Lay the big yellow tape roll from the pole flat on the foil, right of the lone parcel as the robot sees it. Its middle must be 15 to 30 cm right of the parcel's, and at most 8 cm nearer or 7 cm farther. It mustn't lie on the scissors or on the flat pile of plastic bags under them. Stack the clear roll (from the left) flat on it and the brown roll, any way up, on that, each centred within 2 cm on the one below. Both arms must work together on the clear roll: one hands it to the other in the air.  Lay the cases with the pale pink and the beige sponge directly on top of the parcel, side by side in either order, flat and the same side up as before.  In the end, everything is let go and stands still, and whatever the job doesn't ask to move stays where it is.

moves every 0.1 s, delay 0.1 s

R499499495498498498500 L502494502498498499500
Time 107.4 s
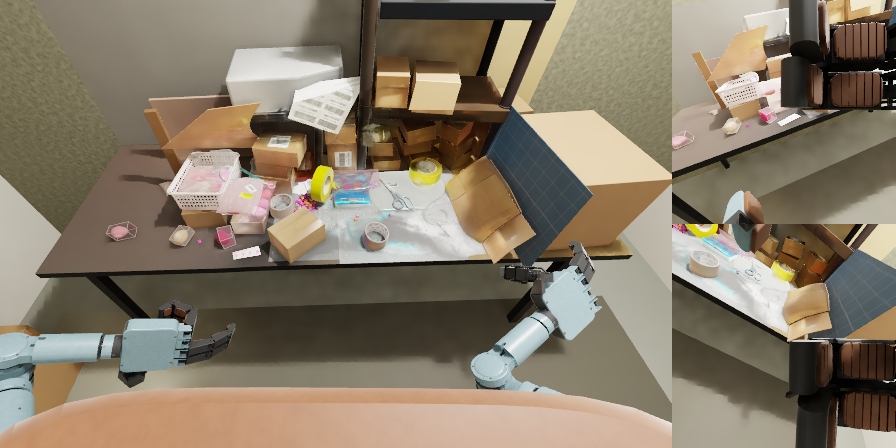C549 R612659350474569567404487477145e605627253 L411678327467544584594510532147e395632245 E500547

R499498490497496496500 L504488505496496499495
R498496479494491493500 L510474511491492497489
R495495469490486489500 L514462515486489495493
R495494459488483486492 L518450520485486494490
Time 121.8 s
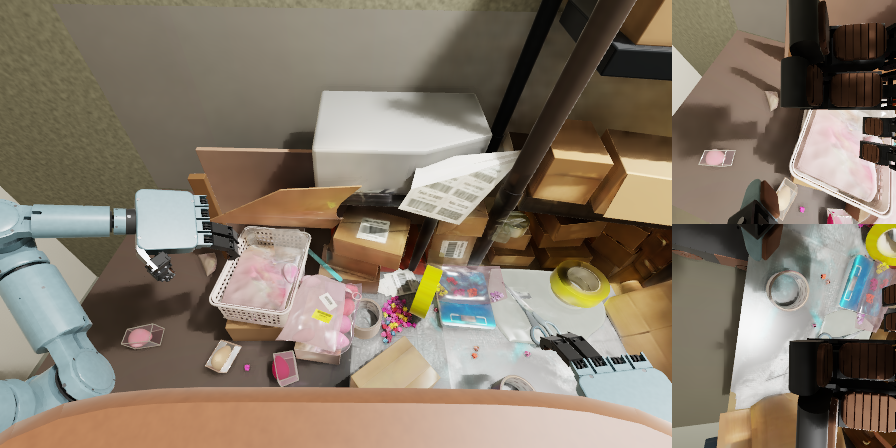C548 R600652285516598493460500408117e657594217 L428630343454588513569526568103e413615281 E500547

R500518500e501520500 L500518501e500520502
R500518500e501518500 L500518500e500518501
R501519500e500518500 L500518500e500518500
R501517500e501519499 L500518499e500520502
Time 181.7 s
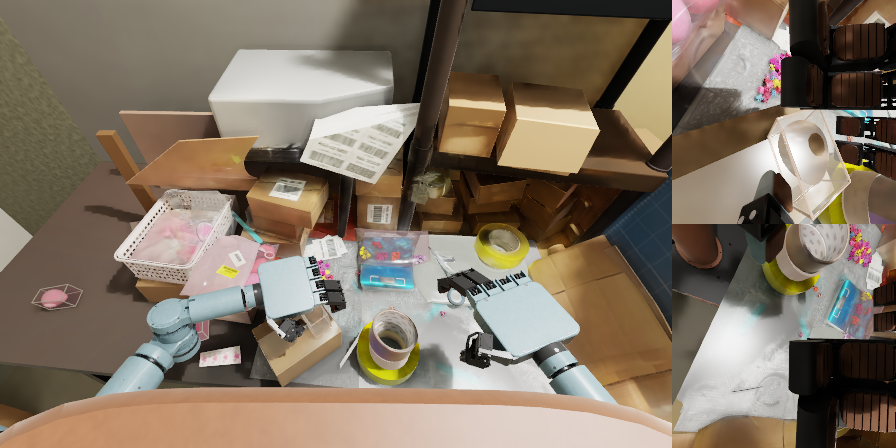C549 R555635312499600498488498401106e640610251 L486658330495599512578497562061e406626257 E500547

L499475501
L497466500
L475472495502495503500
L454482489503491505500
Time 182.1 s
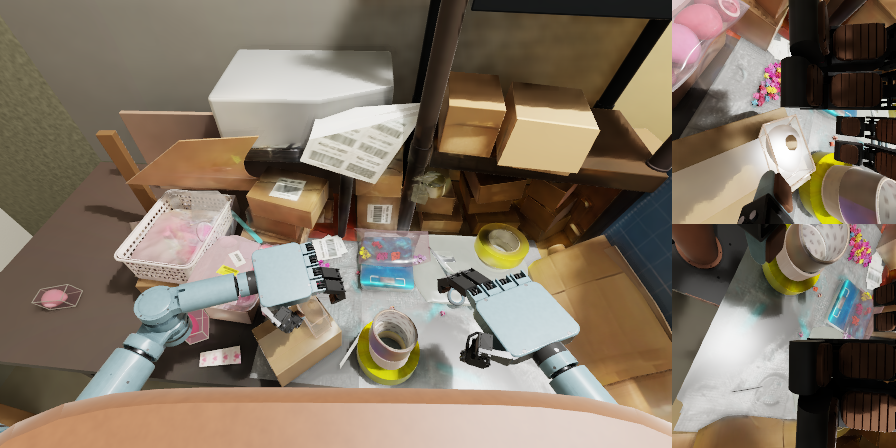C549 R555635312499600498488498401106e640610251 L484646329495599511577497564062e401626256 E500547

L443494483504490507500
L439500482504489507500
L438503481503489507505e465498454
L439503480503489507505e469494453
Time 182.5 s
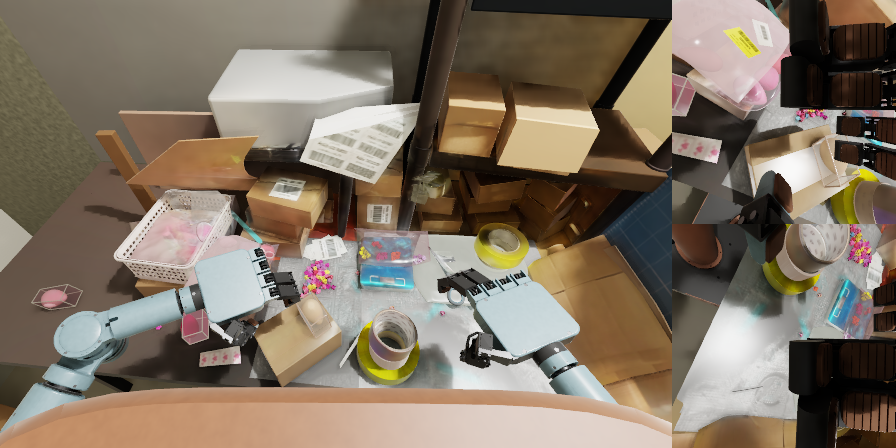C549 R555635312499600498488498401106e640610251 L460643323484598515566500575063e384626242 E500547

L439503481503489506500
L438503481502489506500
L438505485502489507500
L438506489502489507500
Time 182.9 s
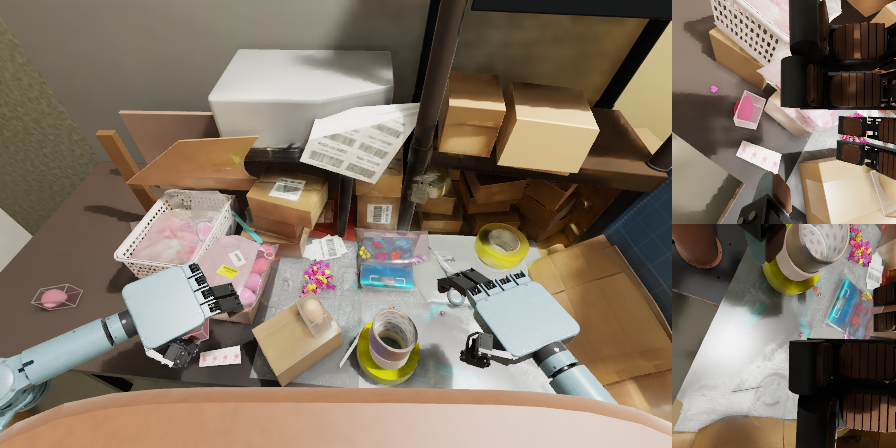C549 R555635312499600498488498401106e640610251 L433643316473595515552501585065e371621223 E500547

L437507494502488506505
L437508497502488506505e503492470
L438509502502488506500e508498479
L438509507503488506500
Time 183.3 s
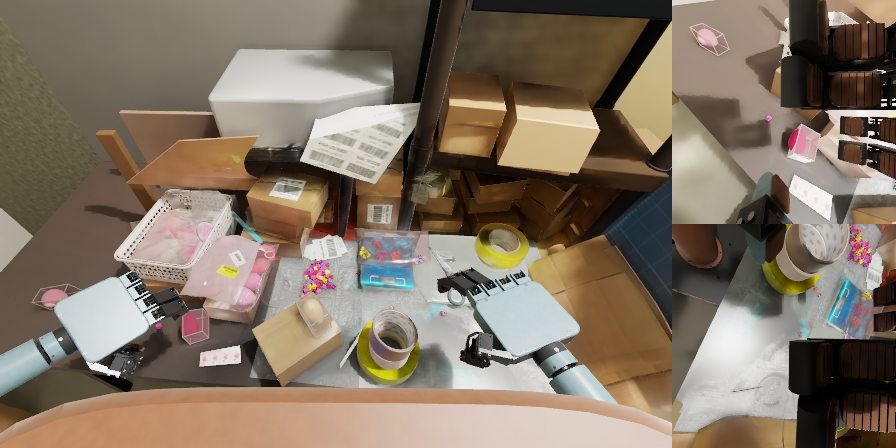C549 R555635312499600498488498401106e640610251 L406645315461591514536502593068e367615210 E500547

L439510512503488506500
L440511515502488505500
L442512520502489505500
L443513524503489505500
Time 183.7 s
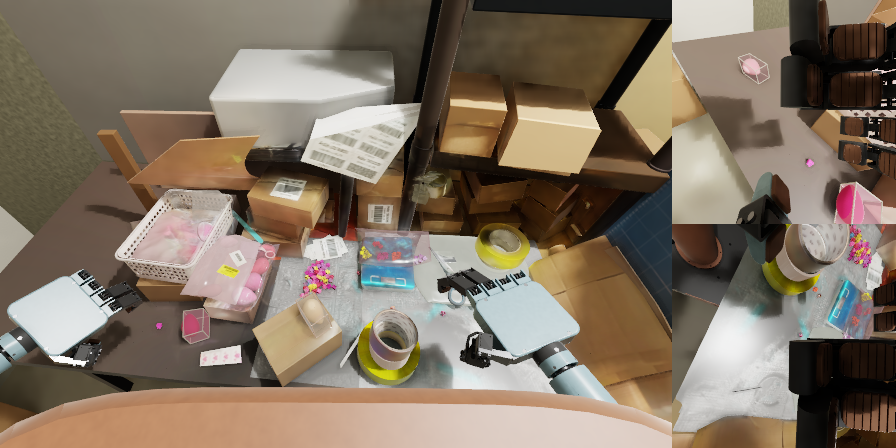C549 R555635312499600498488498401106e640610251 L380650320451586509520501598069e369616209 E500547

L445513527503489505500e505513525
L447513529503489505500
L447513531503490505500
L447513531503490505500
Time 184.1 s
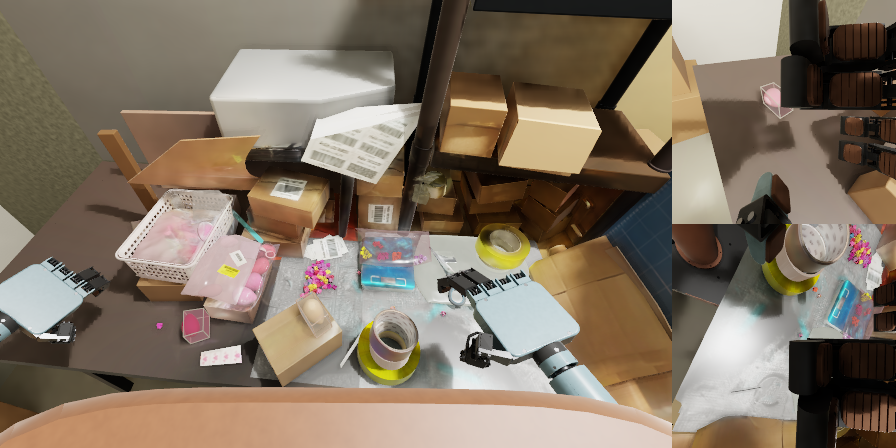C549 R555635312499600498488498401106e640610251 L355655332442581505504497600069e370620220 E500547

L447512531503490505500
L447513530503489504500
L453511527503490503500
L459509525502492503500
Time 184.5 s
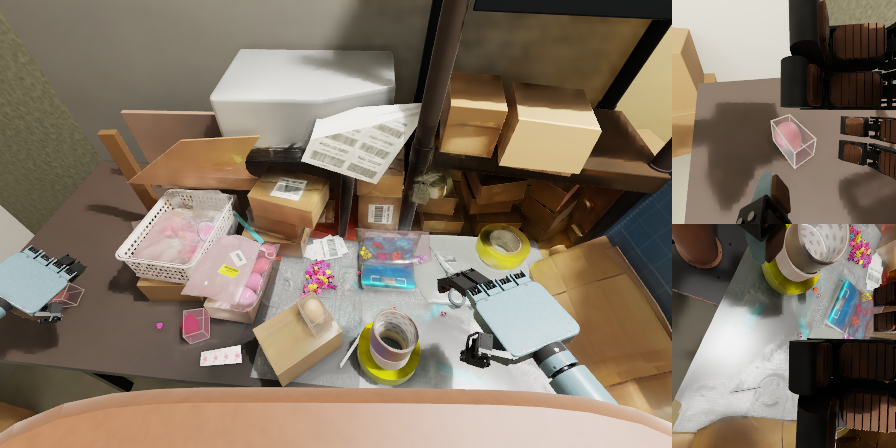C549 R555635312499600498488498401106e640610251 L332661344435576498489493599069e370623236 E500547

L472506518502495502500
L484504511502497501500
L492502505
L499500502
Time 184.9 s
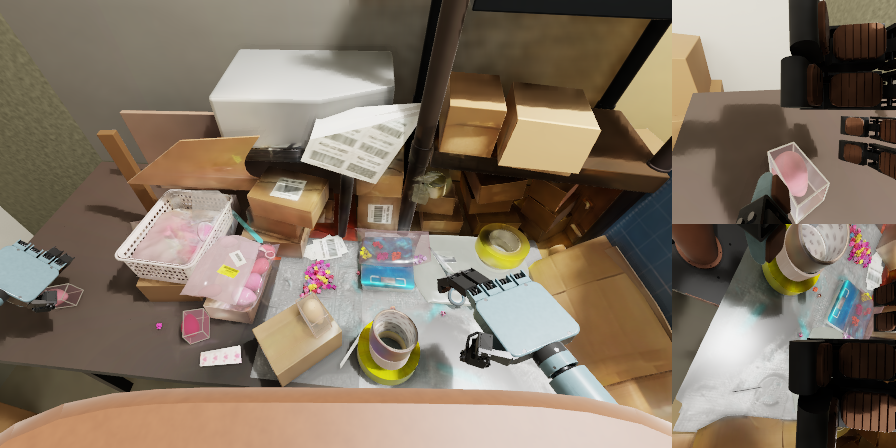C549 R555635312499600498488498401107e640610251 L322664350433574495482490598069e370622246 E500547

hold
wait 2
L499506501
L499511501500501500500
L500517501
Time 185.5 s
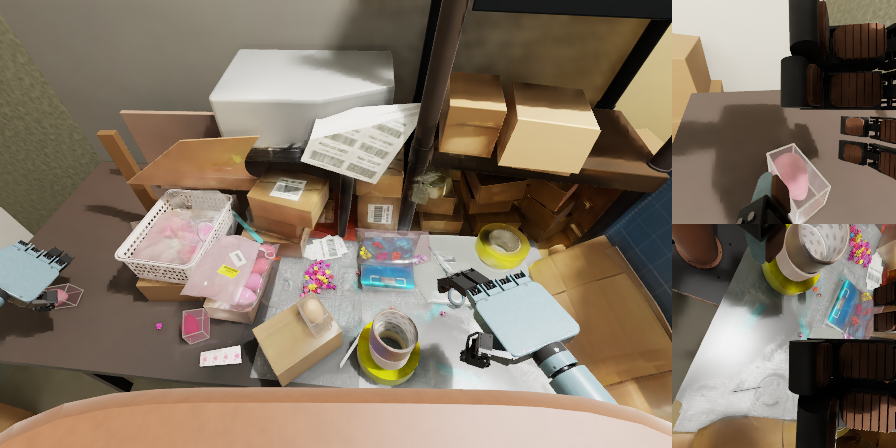C549 R555635312499600498488498401107e640610251 L321665351433574496482490598069e370622248 E500547

L500521501500501499500
L501519501
L500516501
L500514501
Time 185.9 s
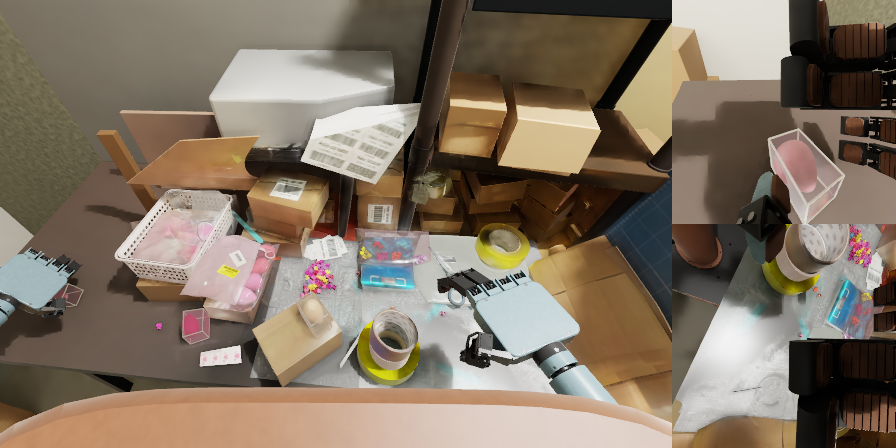C549 R555635312499600498488498401107e640610251 L321673351433574497484490598069e372622253 E500547

L501513501
L501511501
L500509500
L500505500
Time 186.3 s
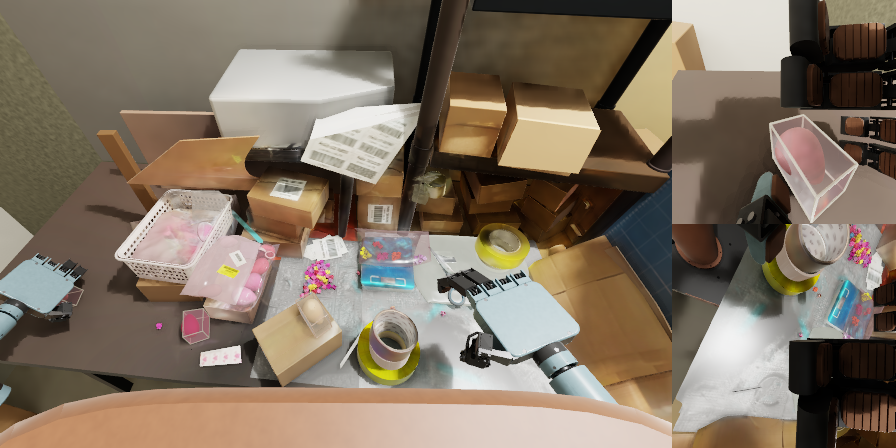C549 R555635312499600498488498401107e640610251 L321678351433574497484490598069e372621257 E500547

hold
L500500501500501500460
L500500501500501500460
L500500500500500500468
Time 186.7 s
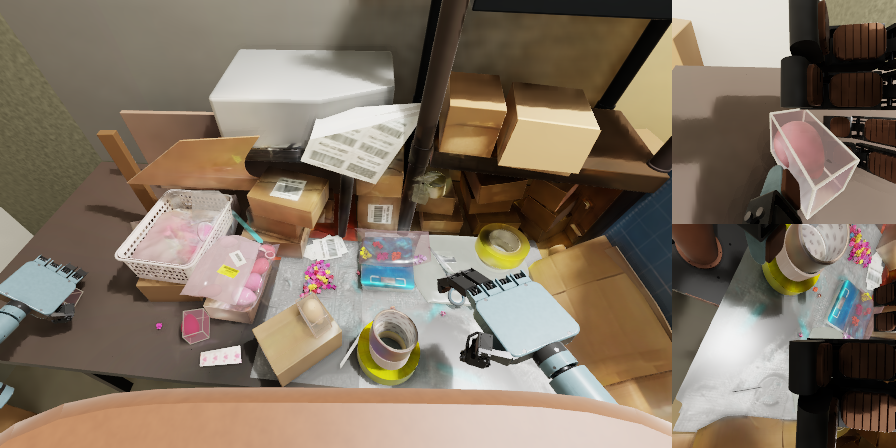C549 R555635312499600498488498401107e640610251 L322679351434575497484490598040e372620258 E500547

L500501500500500500471
L500500500500500500471
L500500500500500500471
hold
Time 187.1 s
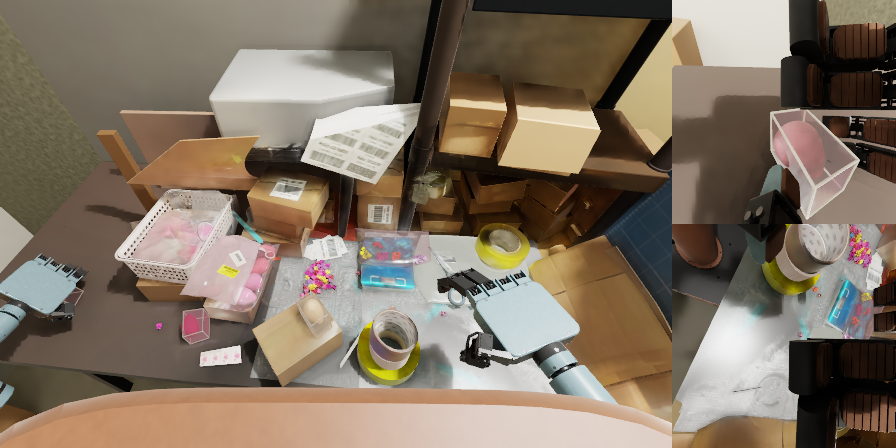C549 R555635312499600498488498401107e640610251 L322679351434575497484490598039e372620258 E500547

hold
hold
hold
L501494498
L502488495
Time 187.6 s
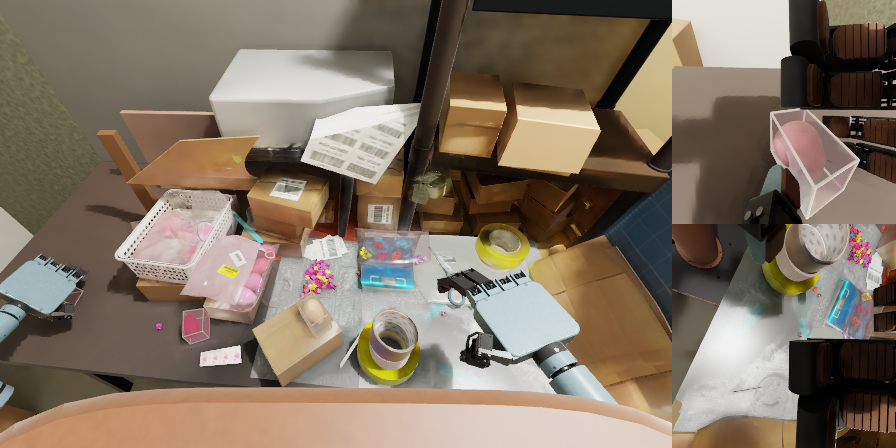C549 R555635312499600498488498401107e640610251 L322678351434575497484490598039e372621257 E500547

L506475488
L510462484
L526464478500505502490
L541469474500509502490
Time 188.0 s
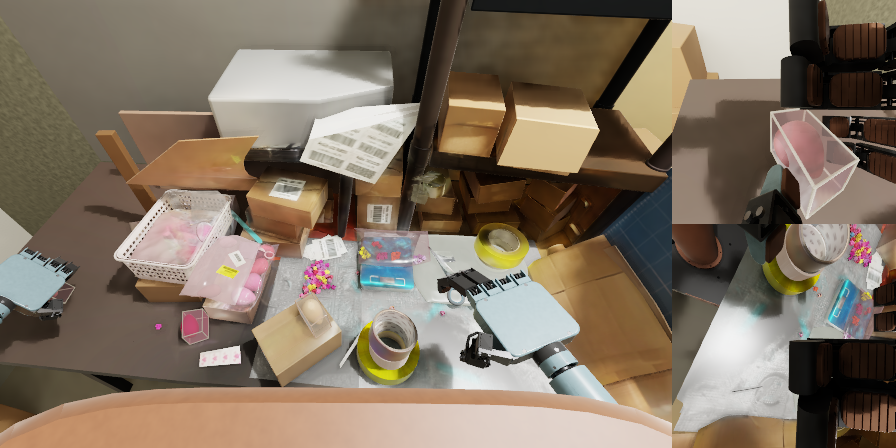C549 R555635312499600498488498401107e640610251 L327666346435576498485490598039e372623242 E500547

L550481473500511501490
L555489474500512501490
L558493474500512499490
L558492474500513499490
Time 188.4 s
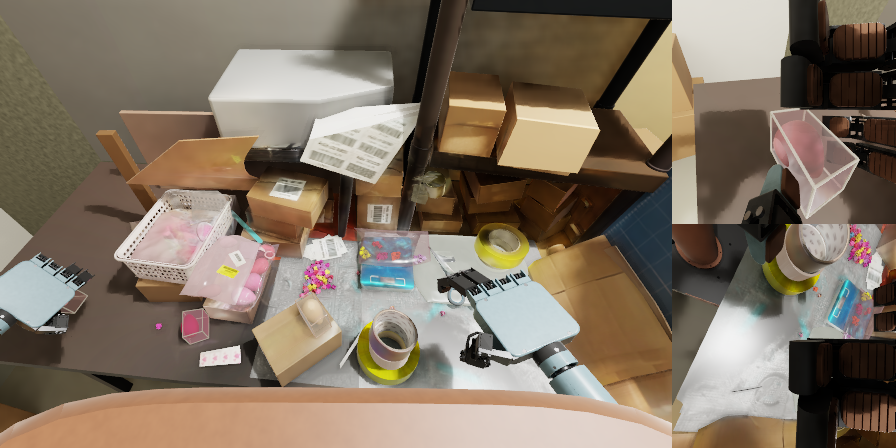C549 R555635312499600498488498401107e640610251 L348657336434575509502489599039e374623224 E500547

L558492475500513500490
L557492476500512500490e520500475
L559493478500512499490e521500479
L559493480501513499490
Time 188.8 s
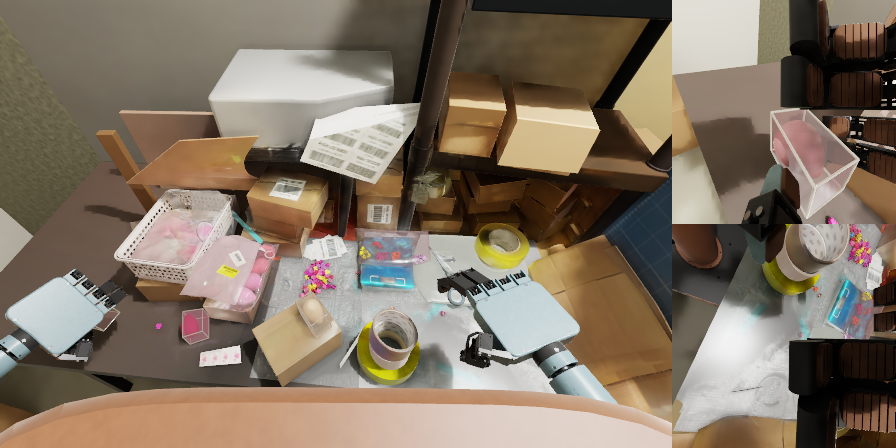C549 R555635312499600498488498401107e640610251 L373653326438575522520489597039e380622212 E500547

L560493482501513499490
L561494484500513499490
L562495488500513499490
L562495490500513500490
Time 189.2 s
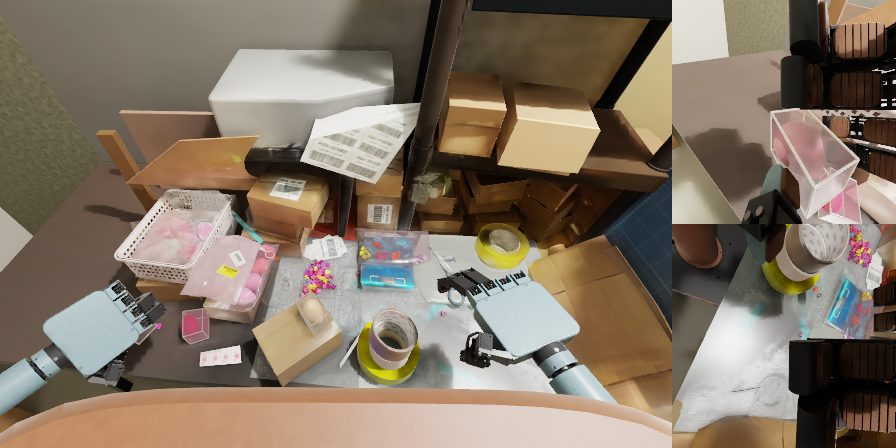C549 R555635312499600498488498401107e640610251 L399650319444575534539487591039e386621206 E500547

L563495493501514499490
L563496496501514499490e519507509
L564497498501513499490e521510514
L563496501501513499490
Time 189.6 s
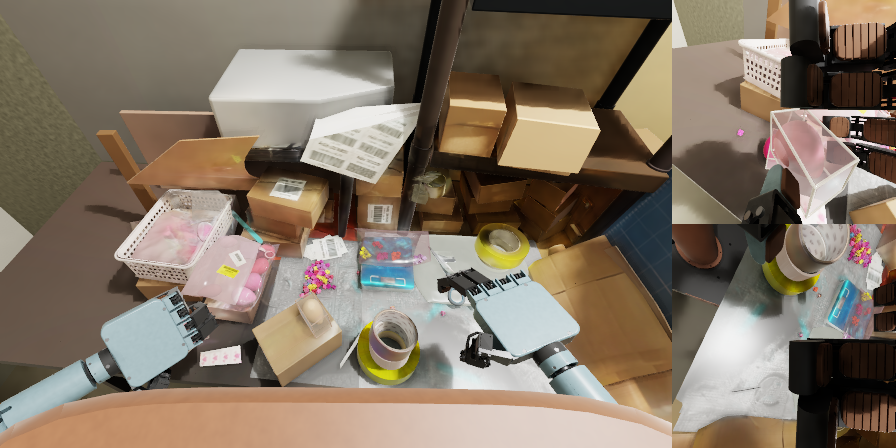C549 R555635312499600498488498401107e640610251 L426649315452576545556487582039e391623208 E500547

L563496501501514499490
L563496502502514499490
L557497501501512499490
L550497501500510499490e524506520
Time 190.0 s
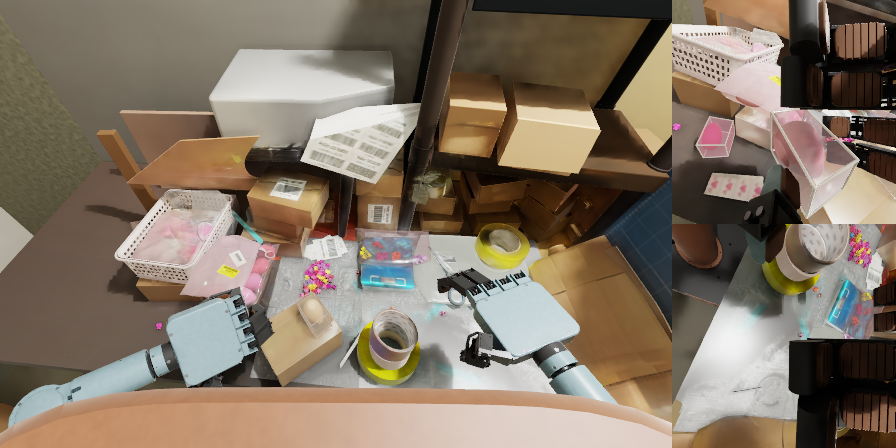C549 R555635312499600498488498401107e640610251 L452648316463576554571486569039e398626216 E500547

L535497501500507499490e519504514
L521497502501504499490
L509500501
L503500500
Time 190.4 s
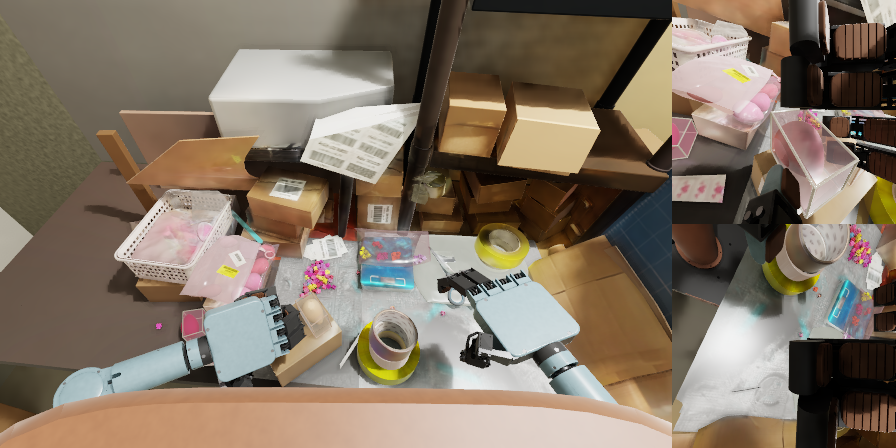C549 R555635312499600498488498401107e640610251 L465647316469576557577485562039e405627222 E500547

hold
hold
L500506499
L500512498
L500516497499500499490
